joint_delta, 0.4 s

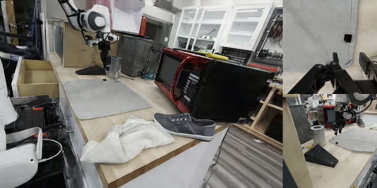R joints 1 3 18 -134 -10 145 30, 519 168 98, 17 -2 -99, 8 100 -1, 41. Camera 134 -662 310, 61 70 -37, 78 -60 18

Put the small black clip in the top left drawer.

R501609502569523451508487
